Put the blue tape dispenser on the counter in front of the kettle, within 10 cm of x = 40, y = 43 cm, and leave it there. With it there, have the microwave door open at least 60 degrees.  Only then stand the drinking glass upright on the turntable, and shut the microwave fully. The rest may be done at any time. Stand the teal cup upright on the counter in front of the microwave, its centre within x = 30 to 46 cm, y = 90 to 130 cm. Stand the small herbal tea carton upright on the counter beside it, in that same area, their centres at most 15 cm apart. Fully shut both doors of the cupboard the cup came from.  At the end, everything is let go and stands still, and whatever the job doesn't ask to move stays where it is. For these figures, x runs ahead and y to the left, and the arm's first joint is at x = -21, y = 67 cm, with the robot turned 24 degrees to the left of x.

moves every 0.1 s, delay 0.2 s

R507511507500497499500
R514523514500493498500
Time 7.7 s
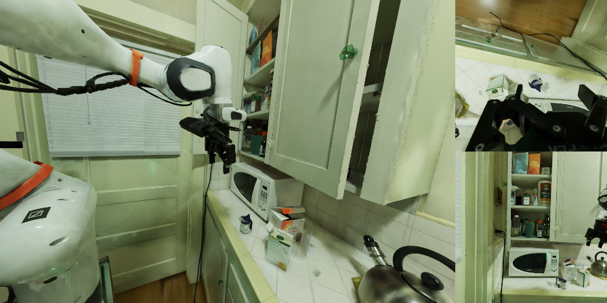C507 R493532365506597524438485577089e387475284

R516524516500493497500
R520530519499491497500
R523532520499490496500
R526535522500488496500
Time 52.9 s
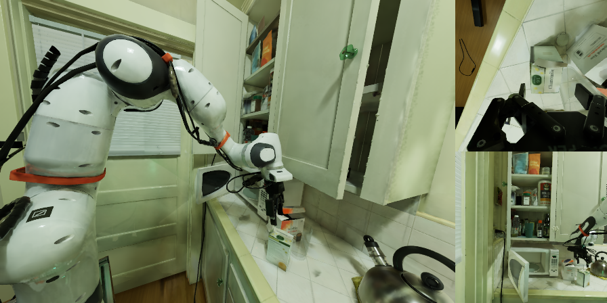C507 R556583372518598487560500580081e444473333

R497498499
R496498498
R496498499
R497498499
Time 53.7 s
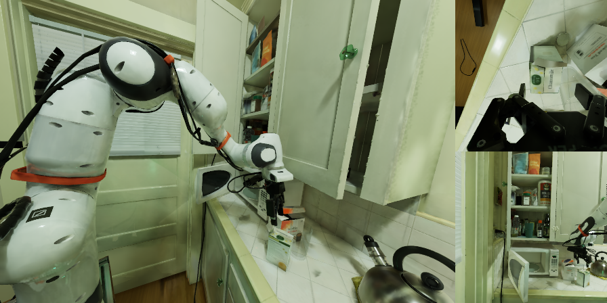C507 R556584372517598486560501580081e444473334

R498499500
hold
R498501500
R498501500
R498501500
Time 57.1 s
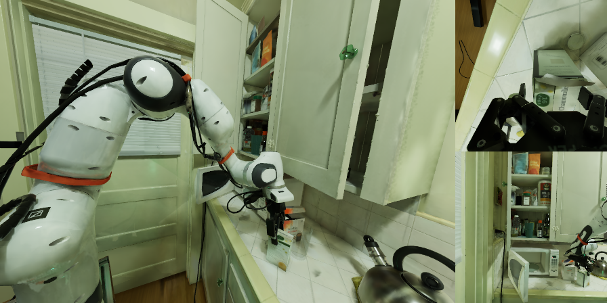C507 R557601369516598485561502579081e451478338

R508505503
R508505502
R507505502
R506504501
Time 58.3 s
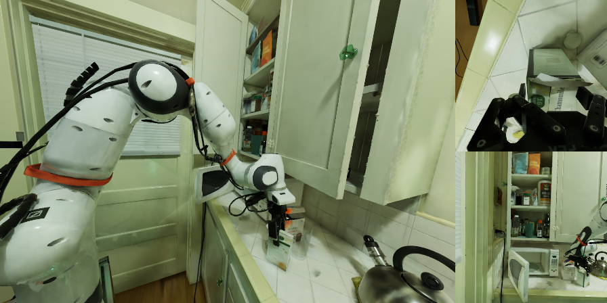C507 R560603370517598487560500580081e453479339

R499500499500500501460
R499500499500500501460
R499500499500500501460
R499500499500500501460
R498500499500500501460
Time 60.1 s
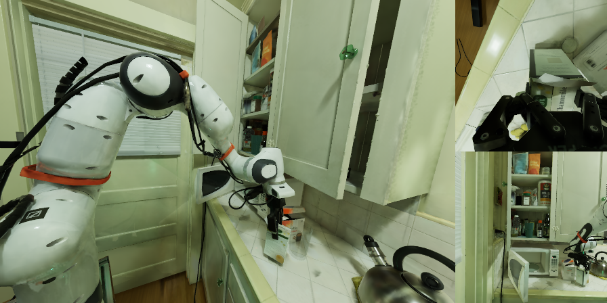C507 R557597371515598488557501582065e450477337

R474492523499483498490
R474493527499482497490
R475493530500482497490
R477493530501482496490
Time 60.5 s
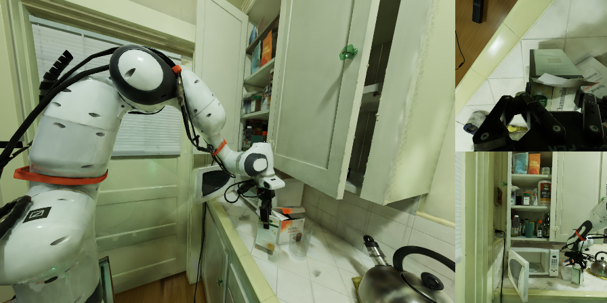C507 R550594380516598491543502590065e446475336

R477493534501482496490
R477494536501482496490
R477494538501482496490
R484494527501487496490
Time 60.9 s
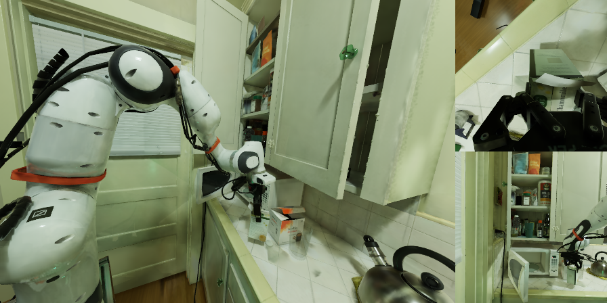C507 R542593390516598493527502596065e443474337

R485495528501487495490
R486495531502486495490
R483496537502485495490
R487496529502488496490
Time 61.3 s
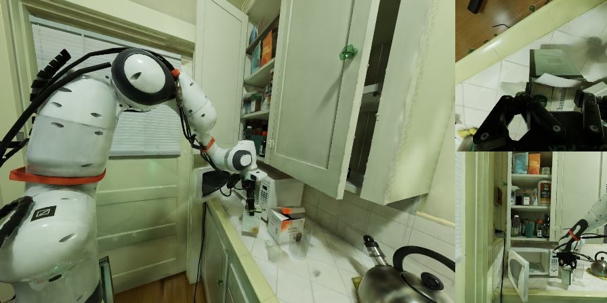C507 R535593402517599496511502599065e441474338

R487500531501489496490
R490503531501489496490
R491505533502489496490
R497505527502491495490
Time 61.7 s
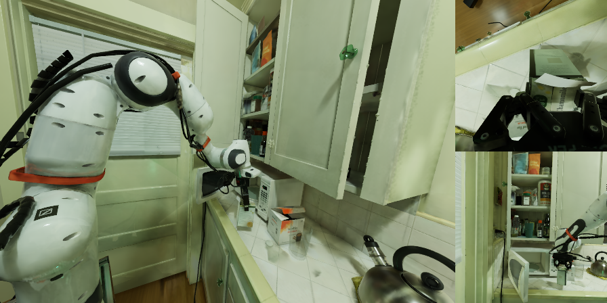C507 R529593411517599498499502600065e440474340

R502510521501494495490
R505513515501496496490
R506515513501497496490
R507514513502497496490
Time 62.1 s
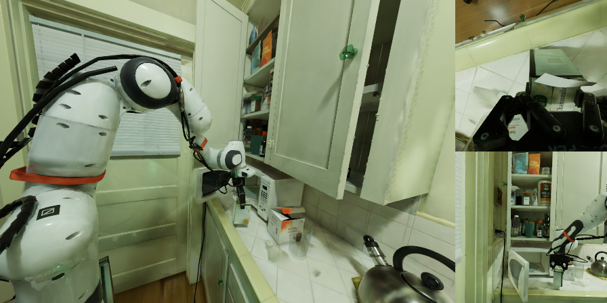C507 R525595417517599500492501600065e440474342

R507509511502497495490
R507507510502498495490
R507505509501498495490
R506506508501498496490
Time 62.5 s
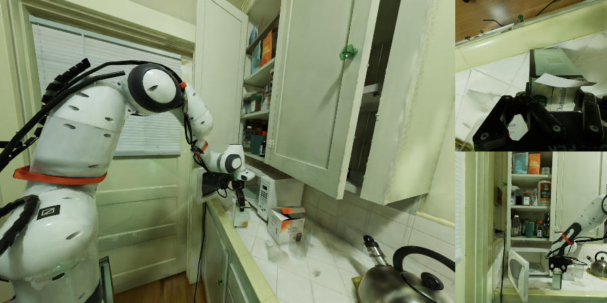C507 R524600419517599500490501600065e442476344

R506507508501499496490
R507508509502499496490
R507506509502499496490
R507503508502499496490
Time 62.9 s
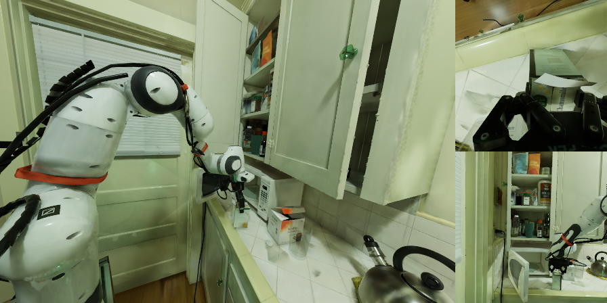C507 R524602419517599500489502599065e443477345

R506503508502499496490
R506503508502499496490
R506503507502499496490
R506503507502499496490
R505503506501500496490
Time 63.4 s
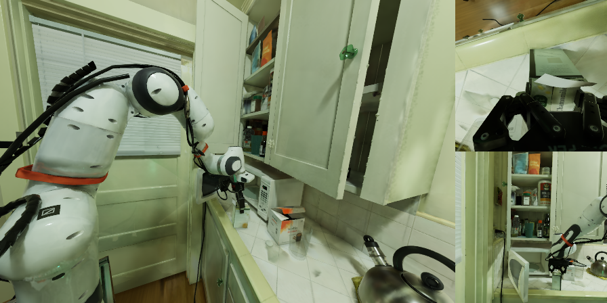C507 R525602420517598500489502599065e443477345

R504503505501500497490
R504502505501500497490
R503502503
R502502502
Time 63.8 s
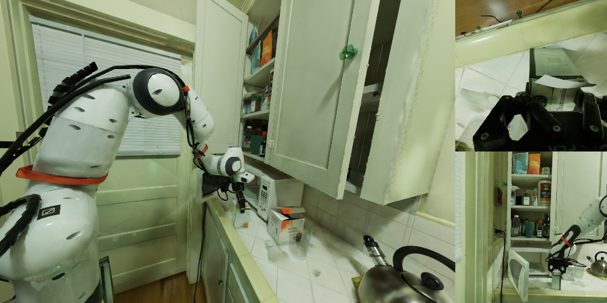C507 R525602421519598501488501599065e444477346

R500502501
R500502500
R499502499
R499502499
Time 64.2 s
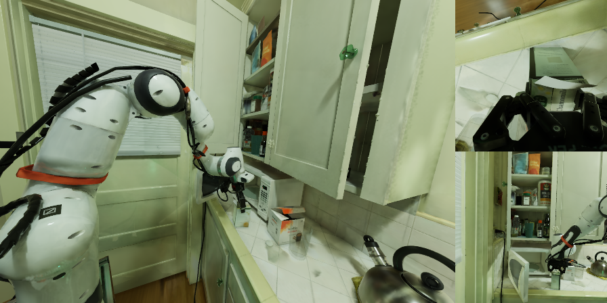C507 R526603421521598502488501599065e444478346

R499502498
R499502498500501500520
R499502498500500500520
R499502498500500501520
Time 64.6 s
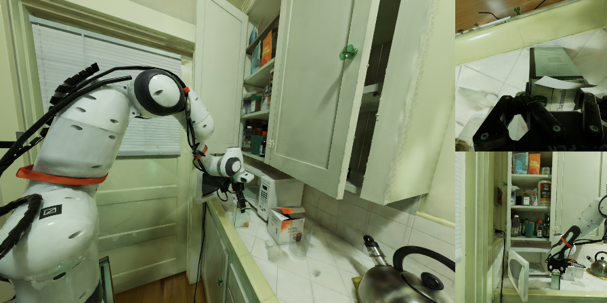C507 R526603422521598502488501599065e444478346

R499500498500500501513
R500496498500500500505
R500494499
R500493499
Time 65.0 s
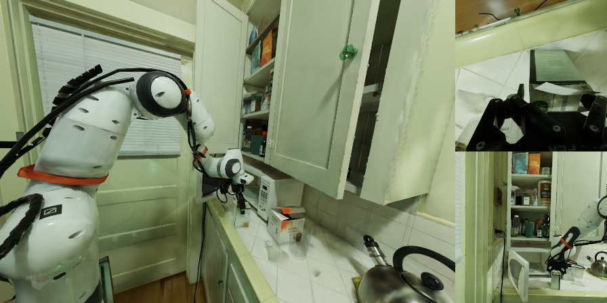C507 R526605421521598501489501599085e444478347

R500493499
R500494498
R499496498
R499498497
R498500497
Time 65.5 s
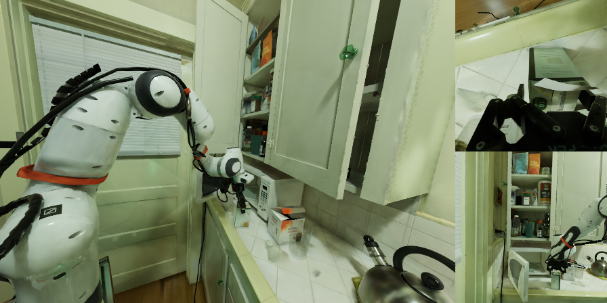C507 R526603422521598502489500599085e444478347

R494486496
R491470496
R489453493499496501500
R488442491500492501500
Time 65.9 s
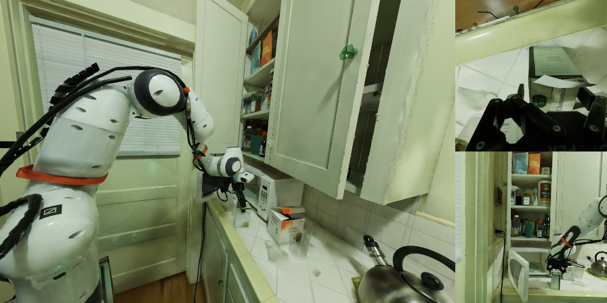C507 R527602422522598502489500599085e443477346

R492451486500485500500
R496466481501479500500
R501482477501475500500
R504491476501473501500
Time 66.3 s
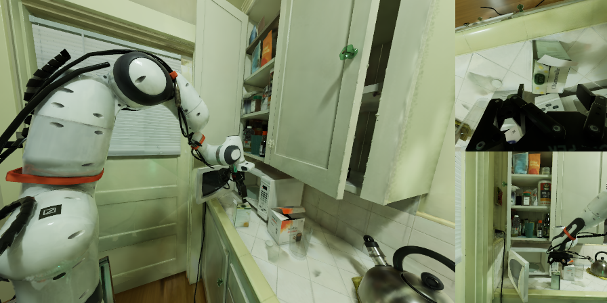C507 R526586420523597504481500598085e438473339

R506494479502472500500
R508493482503471499500
R508492483504471498500
R508490484504471498500
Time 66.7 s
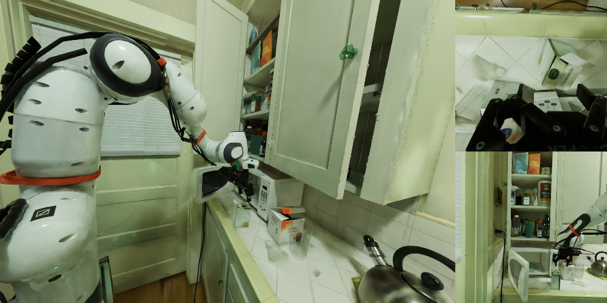C507 R528582412521597509457501590085e435470333

R508490484504472498500
R509489484503472497500
R510489483503472497500
R510490483503471497500
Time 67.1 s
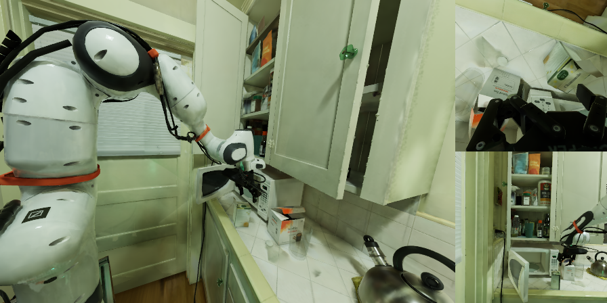C507 R531580406518597517434499575085e433469329

R510490481503471498500
R510490480503471498500
R513492475506473497500
R517494471509474495500
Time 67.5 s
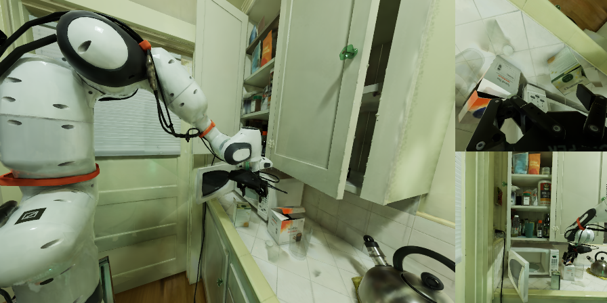C507 R534577400515596523416500554085e433468327

R520500466513482493500
R520507462516489492500
R516508468514494492500
R517512468516499491500
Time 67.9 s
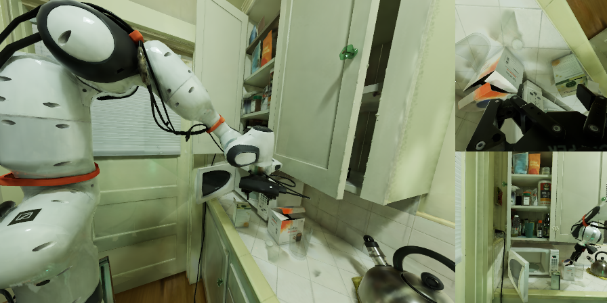C507 R539575393513593533406500535085e433468324

R519514468518503490500
R515511476514503491500
R519513470514505491500
R522515469516506490500
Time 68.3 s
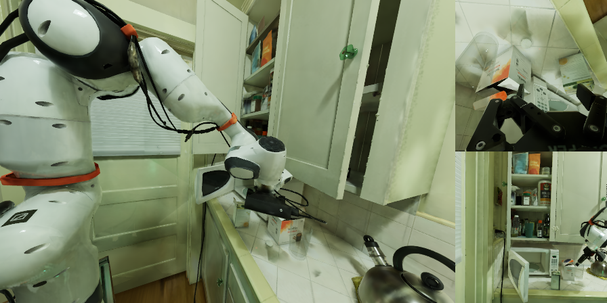C507 R543579381518584552406499534085e433467322

R519514476512505492500
R521519472513505492500
R522521471515505492500
R519517478513504493500
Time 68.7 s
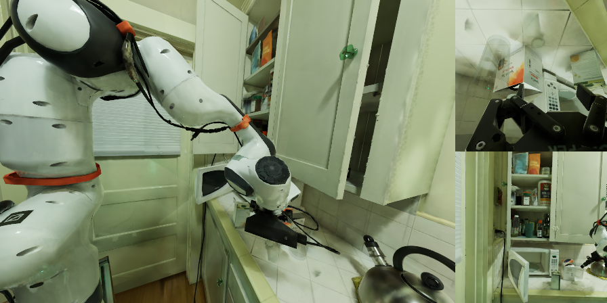C507 R548582373528573562408501540085e435468321

R521524474512506493500
R523528475512508492500
R521526481510508493500
R521533481509509493500
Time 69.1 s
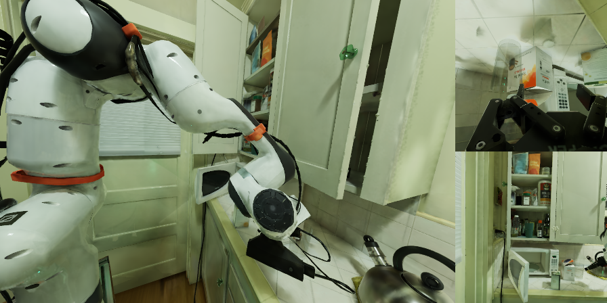C507 R551586366535563569410500545085e440469320

R521534483508510494500
R520534484507510494500
R516527487504508495500
R515524489502507496500
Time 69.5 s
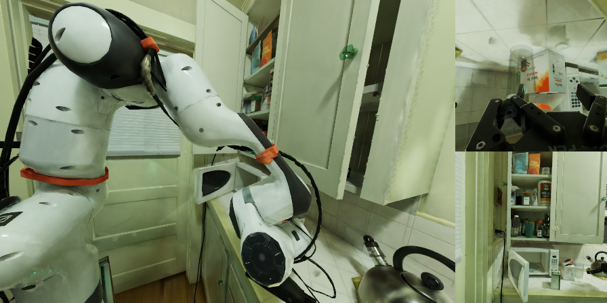C507 R556594360547551572416500554085e448473322

R515520491502506496500
R515518493501506496500
R514518492501506497500
R513517493501505497500
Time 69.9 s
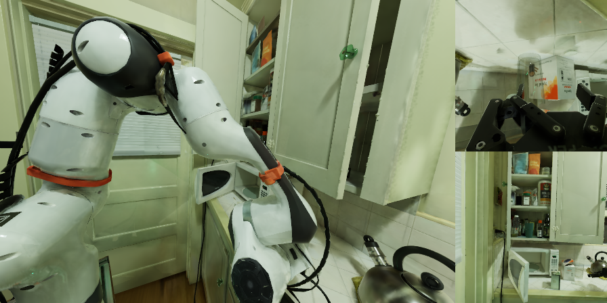C507 R558600358553547570420499560085e453476323

R513516493500504497500
R513515493500504497500
R513515493500504497500
R513514494500504497500
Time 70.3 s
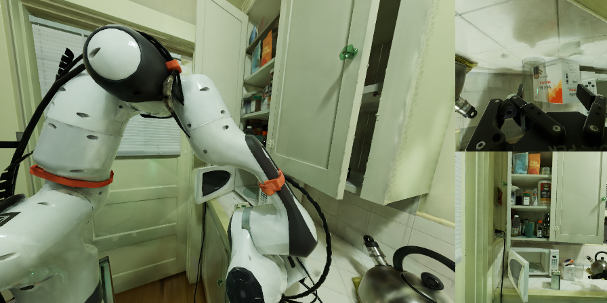C507 R559603357557546569423499564085e456477324

R512512494500503497500
R511510495499502497500e511509508
R510508496e509508508
R509507496
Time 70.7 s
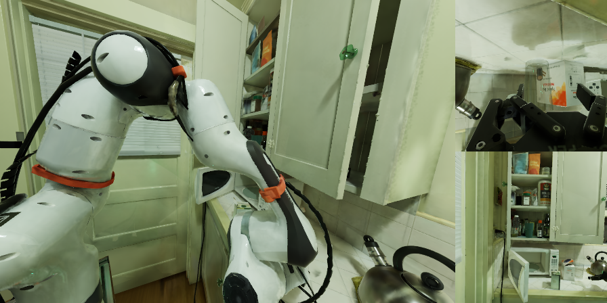C507 R560605356559544568425499566085e458478325

R508507498
R508507499
R507506499
R505505499
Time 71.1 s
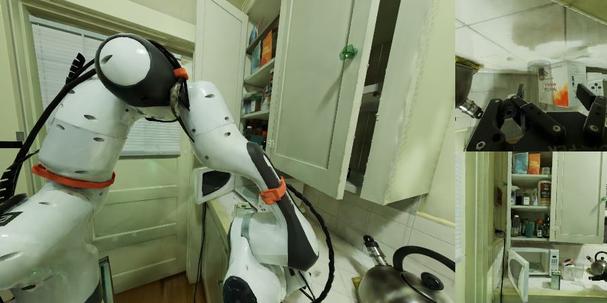C507 R561605355560544567426500567085e459479325

R503503500
hold
hold
R499498500
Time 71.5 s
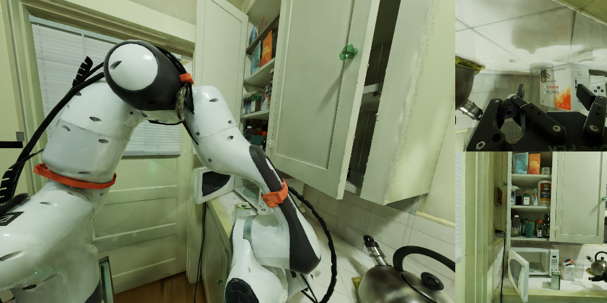C507 R563607355561544566426501567085e460480327

R499498499
R498498500
R498498500
R498498500
R498498500
R498498500
R498498500
R498498500
R498498500
R498498500
R498499500
R498499500
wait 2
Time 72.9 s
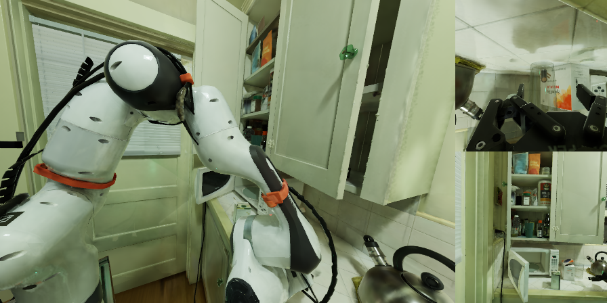C507 R563607355561544566426502567085e460480327

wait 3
R508501510
R517501519
R526502529
R532504534
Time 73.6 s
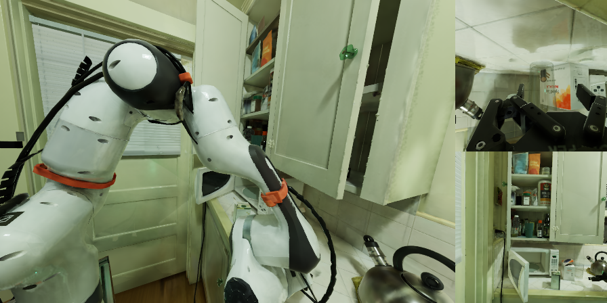C507 R563606355561543566426501567085e460480327

R535510534
R537514533498501503500
R534515528498501503500
R532515524498502503500e518523525
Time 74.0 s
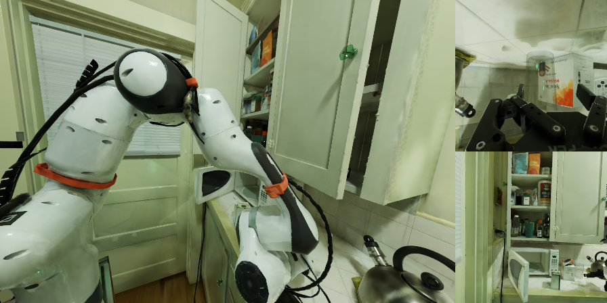C507 R569604365561541568425502566085e461482330

R529515520499502503500e516521523
R527514518498502503500
R521514512498502503500
R520513510498502503500
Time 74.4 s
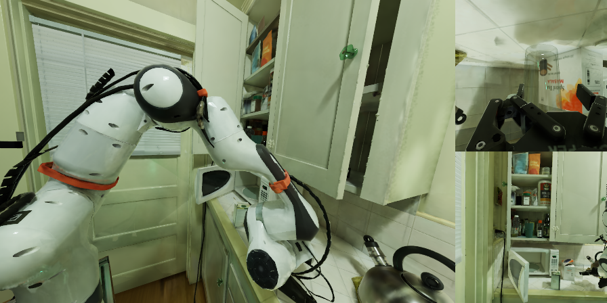C507 R575604372560541568425502566085e464485334

R519512508498502503500
R519511508498502502500
R516511506498502502500
R515512507498502502500
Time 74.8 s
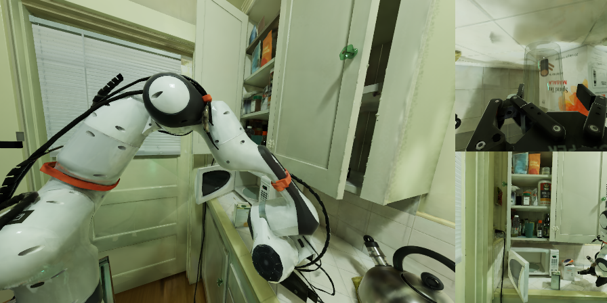C507 R578605375560542568425502566085e465487336

R514512507498502503500
R515512508499502503500
R516511509499502503500
R514512508499502502500e507514515
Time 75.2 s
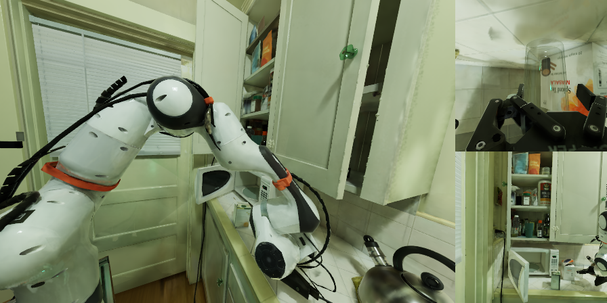C507 R580605377560542568425502566085e466488337

R512512506498502502500e506513514
R510512505498502502500
R509511504498501502500
R508511502499501502500
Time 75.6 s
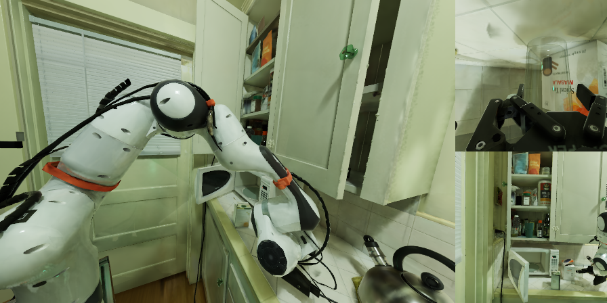C507 R582605378560542568425502566085e467489339

R508511502499502502500
R507510501
R505508501
R504504501
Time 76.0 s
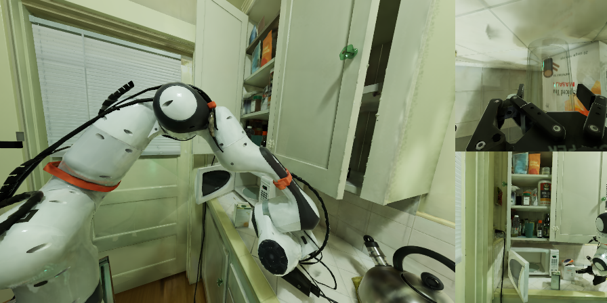C507 R583606379561542567425501566085e467491340

R502500499
R501498499
R499498498
R498498499
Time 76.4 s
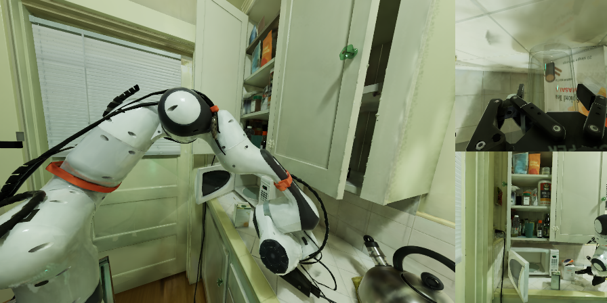C507 R585608379561544566426501567085e468492342

R498498500
R498498500
R498498500
R498498500
R498498500
R498498500
R498498500
R498498500
R498498500
R498499500
R497500500
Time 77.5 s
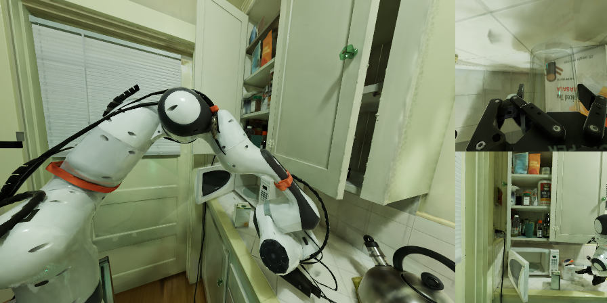C507 R585608379561544566426501567085e468492342

R498500500
hold
hold
hold
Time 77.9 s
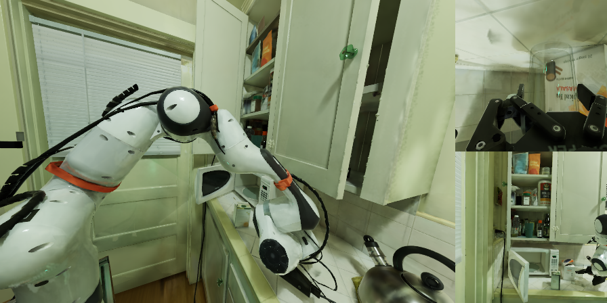C507 R584608379561544566426501567085e468492341

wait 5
R500500499499499500460
R500500499499499500460
R500500499499499500460
R500500499500499500460
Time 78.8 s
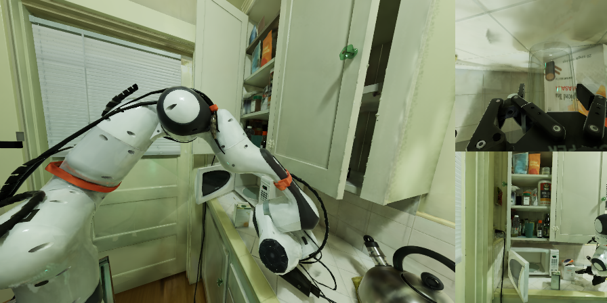C507 R584607379561544566426501567080e468492341

R500500499500499500460
R500500499500499500460
hold
hold
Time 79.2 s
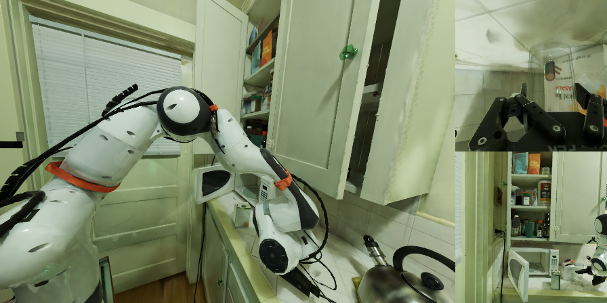C507 R584607379561544566426501567076e468492341

hold
hold
R498488496
R496476491
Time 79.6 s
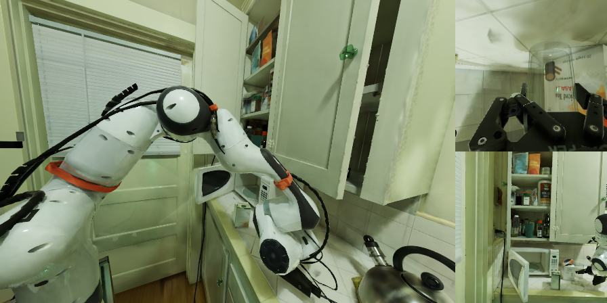C507 R584607379560544567426501567076e468492341

R479465483501499500490
R463455477501499500490
R447447478502498500490
R435443482502496500490
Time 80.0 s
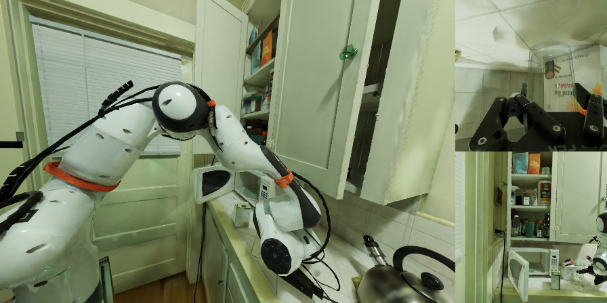C507 R582605376559545567424502565076e466489339

R433442502503494500490
R434443521503492499490
R446451535502492499490
R456459543502492500490
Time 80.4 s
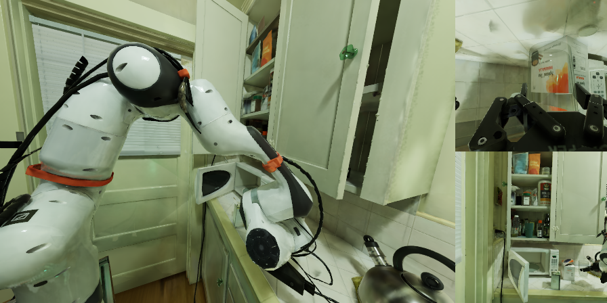C507 R567593372555545570421502561076e453477331

R466466544502493500490
R478475533502495501490
R482477531502496501490
R483476532502496501490
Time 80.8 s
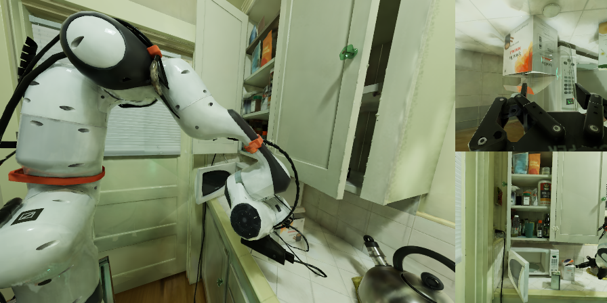C507 R554583383549544575416503553076e442471326

R481473537502495501490
R484476531502496501490
R483476533502497501490
R483477535502497502490
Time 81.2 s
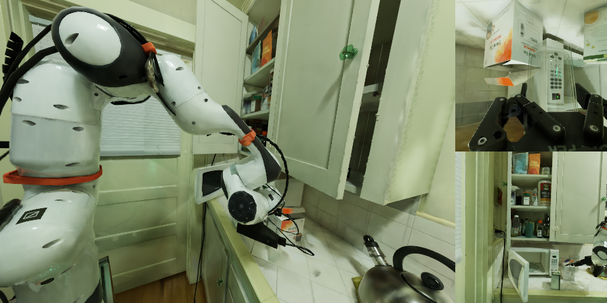C507 R548579392544544578412503548076e438469326

R481477540502496502490
R485480533502497502490
R486481535502497501490
R488483538502498501490
